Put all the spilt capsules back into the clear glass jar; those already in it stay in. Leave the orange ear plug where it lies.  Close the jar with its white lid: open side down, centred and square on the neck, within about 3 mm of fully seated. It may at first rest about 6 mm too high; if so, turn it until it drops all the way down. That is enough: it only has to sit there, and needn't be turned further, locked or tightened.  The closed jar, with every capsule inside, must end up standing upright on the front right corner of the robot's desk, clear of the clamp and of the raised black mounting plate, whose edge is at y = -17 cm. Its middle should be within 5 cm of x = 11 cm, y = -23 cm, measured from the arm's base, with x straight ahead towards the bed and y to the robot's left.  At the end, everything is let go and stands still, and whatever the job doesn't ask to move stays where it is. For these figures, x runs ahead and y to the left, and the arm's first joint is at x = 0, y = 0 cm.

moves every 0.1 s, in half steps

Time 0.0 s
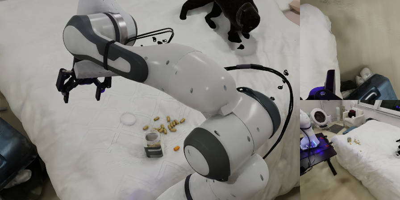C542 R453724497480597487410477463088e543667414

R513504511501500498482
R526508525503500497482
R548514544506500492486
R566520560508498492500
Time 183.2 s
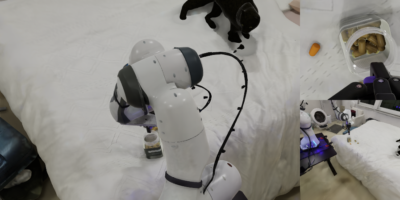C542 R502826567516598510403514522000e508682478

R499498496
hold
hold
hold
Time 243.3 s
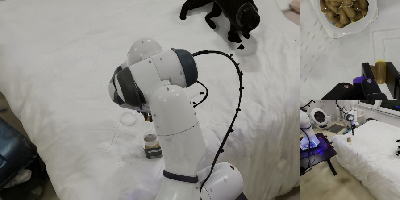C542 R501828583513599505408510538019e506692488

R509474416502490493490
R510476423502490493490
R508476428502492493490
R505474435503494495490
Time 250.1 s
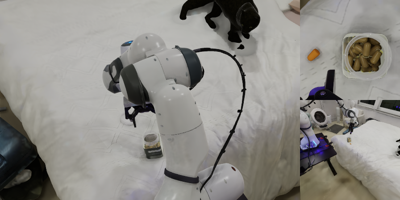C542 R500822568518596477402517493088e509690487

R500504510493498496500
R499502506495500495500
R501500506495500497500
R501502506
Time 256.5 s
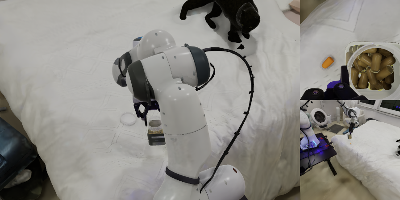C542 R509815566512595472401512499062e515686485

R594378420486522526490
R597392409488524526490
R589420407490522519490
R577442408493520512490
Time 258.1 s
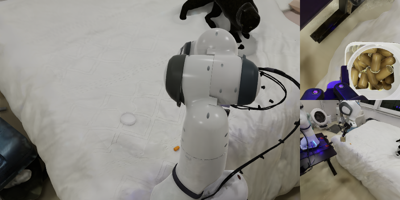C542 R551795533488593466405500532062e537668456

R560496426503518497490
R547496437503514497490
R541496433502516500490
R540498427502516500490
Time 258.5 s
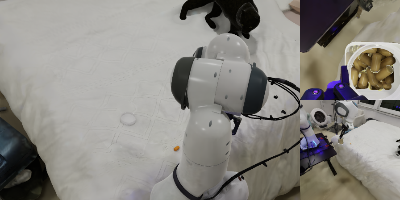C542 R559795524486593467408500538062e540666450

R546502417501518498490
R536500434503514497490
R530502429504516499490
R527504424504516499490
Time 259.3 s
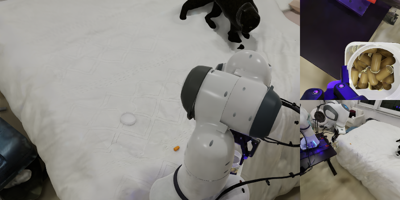C542 R570798504482593469414501551062e545665435

R521514415504518499490
R514510431504514499490
R510516440504514501490
R505522452504512499490
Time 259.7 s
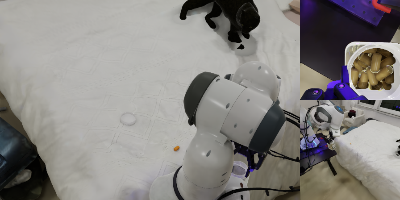C542 R574800494480593470418501557062e545665428

R504526458504510499490
R505526462502508500490
R505522468502508500490
R502516475502506500490
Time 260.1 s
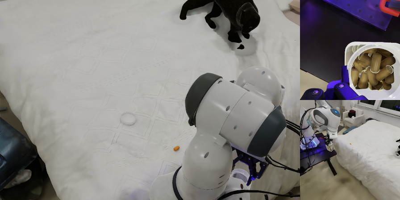C542 R575804489479593471420500560062e546666427

R502516483
R501516487
R500518490
R502522489
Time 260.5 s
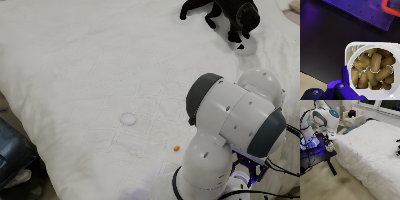C542 R575806488479594473421500561062e546666426

R504524489
R504520489
R504514491
R502510493
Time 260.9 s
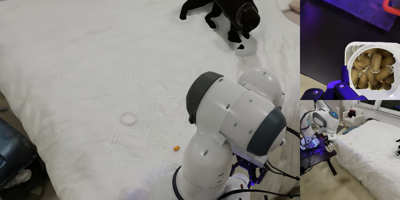C542 R575808488479594473421500561062e546666428

R503508495
R503508495
R503506495
R501506496
R501504496
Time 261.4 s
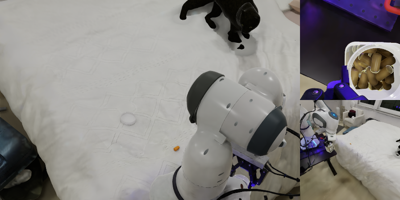C542 R575808487479594473421500562062e546666428

hold
hold
hold
hold
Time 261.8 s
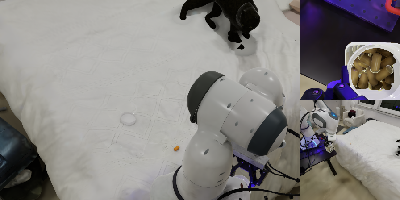C542 R575809487479594472421500561062e546666428

R500506502
R500512500
R500514500
R498518500
R498520500
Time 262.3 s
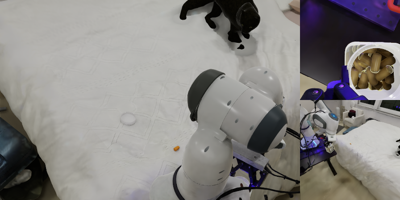C542 R575810487480594472420501561062e547666430

R498518500
R496518501
R495518503
R500500500500500500490
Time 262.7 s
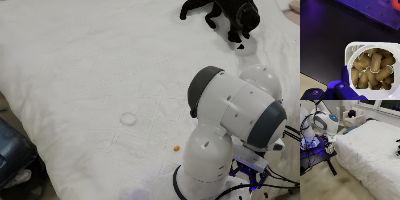C542 R576813486481594472420501560062e547665433

R500500500
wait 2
R500502502
R500508502
R500514500
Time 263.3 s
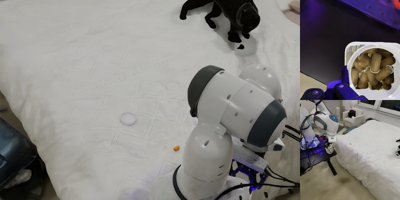C542 R576813487481594472420502560062e547665433

R498518500
R498522499
R496522501
R494522501501504504490
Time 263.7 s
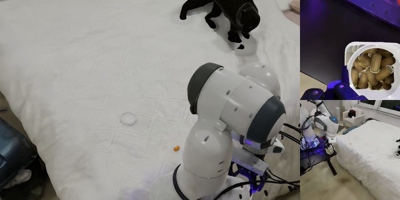C542 R576816486482594472419502559062e547666436

R495522503501504504490
R495522503501504504490
R495522503
R495522503
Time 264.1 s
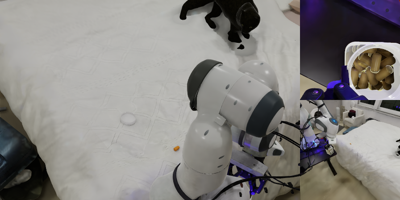C542 R576818486481594472420501560062e547666440

R500500500500500500490
R500500500
hold
hold
R500500500500500500526
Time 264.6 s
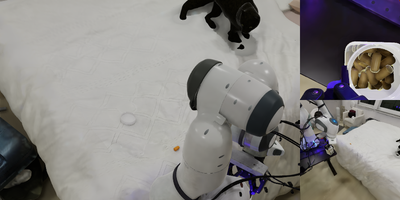C542 R576819486481594472420501559062e547666440

R500500500500500500526
R500500500500500500526
R500500500500500500518
R500500500500500500508
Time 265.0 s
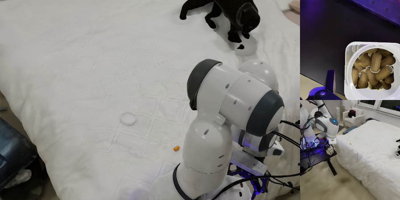C542 R576819487481594472420501559088e547666440

hold
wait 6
R503482505
R507464511
R505430528
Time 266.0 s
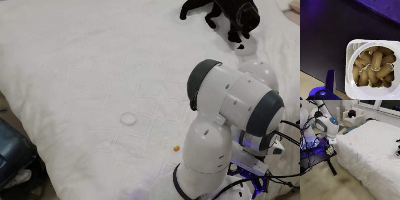C542 R577817487482594472419502558088e547666439

R500398543501502498500
R477406559508502492500
R453424569515502484500
R434448567516500482500
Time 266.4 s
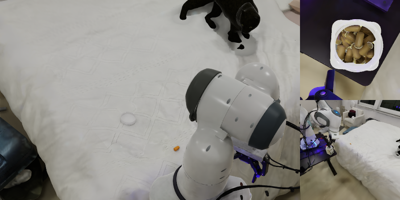C542 R576807497487596477418503557088e546665430

R440468543511502485500
R438482544513502485500
R437490548516502482500
R432492558518500479500
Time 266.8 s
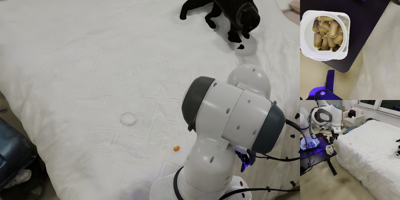C542 R568804505496599484417506556088e544665426

R442492543515500484500
R441492545515500484500
R440490549517502484500
R432490558518500481500
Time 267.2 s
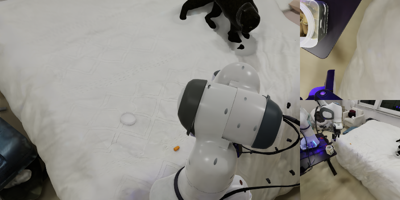C542 R559803513504600492417508555088e542665427

R442492543513502485500
R443496545513502485500
R444498550514502482500
R436502560518500479500
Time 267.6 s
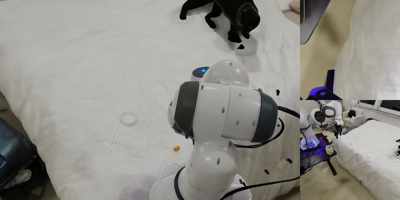C542 R550802521513599500416511554088e540665428

R447504546513500485500
R446510550512502483500
R446510558512502483500
R439510570516502480500
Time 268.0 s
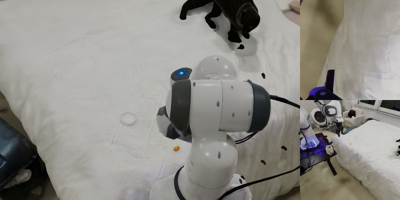C542 R542802528522597509416514553088e537665432

R452510559510502483500
R449516562512502483500
R446518566514500482500
R438522575516500480500
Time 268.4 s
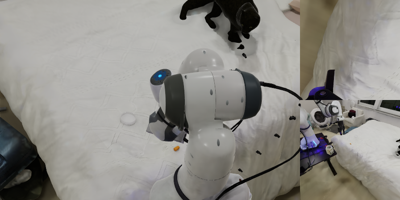C542 R535802535529594516417517553088e534665439

R448520560511502485500
R445526563512502489500
R444526567514502490500
R435528573519500491500
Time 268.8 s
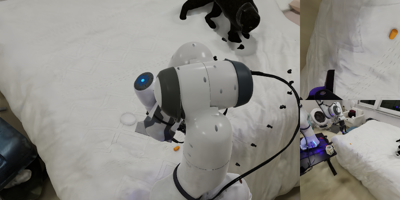C542 R527805545535590525417518552088e531666449

R446526558513502495500
R443530561514502497500
R440534566516500496500
R433536574518500496500
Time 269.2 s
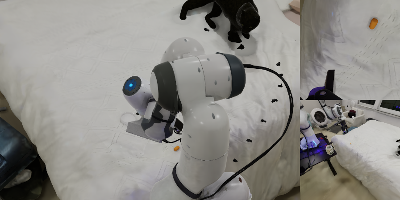C542 R519807553537587533416515552088e528668458

R444534559514500497500
R442538559514502497500
R441540563517502494500
R434544569519500493500
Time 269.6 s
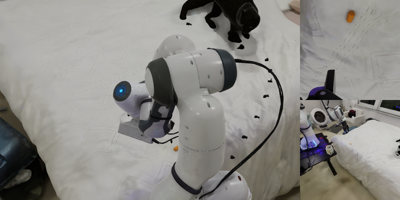C542 R511811560537584541415512551088e525672466

R446538556515502494500
R442542559516502496500
R441544563518500496500
R435548571519500495500
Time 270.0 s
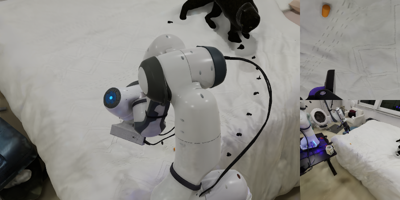C542 R504815567537580547414510551088e521676473

R448544556516502496500
R444546557516502496500
R441548561518500496500
R434550569521500495500
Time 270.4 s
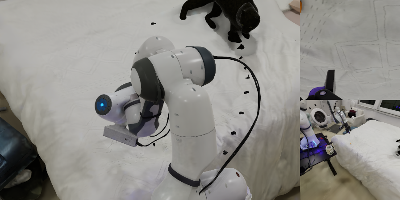C542 R496821576538575555413508549088e516683481

R446544556518500496500
R442548557518500498500
R441550561518500498500
R436550567520500497500
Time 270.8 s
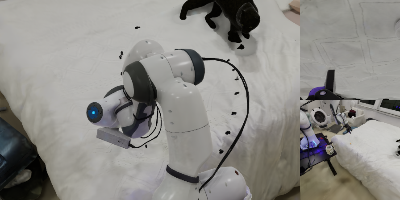C542 R489825582538570561413505548088e511689487

R446546556516500498500
R449546551516500498500
R454542548514500499500
R459538545514502499500
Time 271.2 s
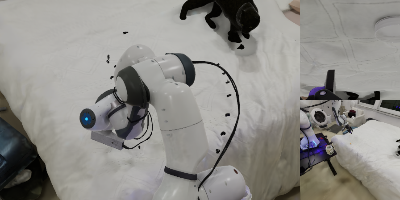C542 R482830590538564567412503547088e505697492

R462534540512502499500
R467530533512502499500
R473526525510502500500
R476524522508502500500
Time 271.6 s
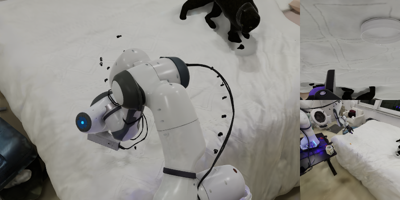C542 R478833594538561570411502546088e502702494

R480522519508502498500
R479520517508502498500
R479520517506502501500
R479522515506502501500
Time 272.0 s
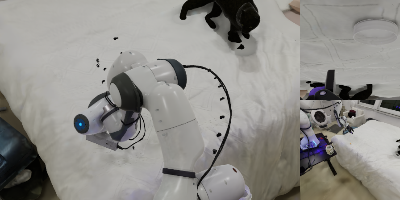C542 R476834596538559571411501546088e501704495

R484520512506502501500
R488518509504504501500
R491514504
R493512504
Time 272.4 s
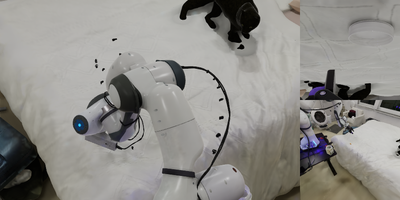C542 R475835597537558572411501545088e500706496

R494512501
R494512499
R494512499
R496510499
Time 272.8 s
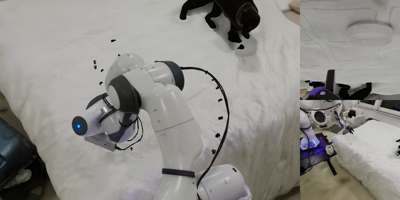C542 R474836598538558572411500546088e499707496

R498506499
hold
hold
hold
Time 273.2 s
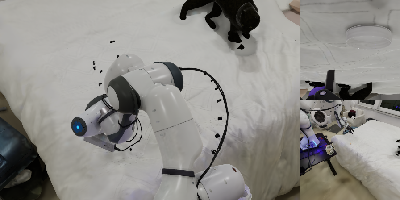C542 R474837598538557572412500547088e499708497

hold
hold
hold
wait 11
R508504515502498501500
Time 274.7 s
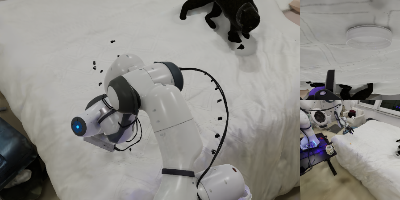C542 R474837598538558572412500547088e499708497

R511512530503498505500
R517524554507498511500
R518538574510496516500
R515552579509496519500
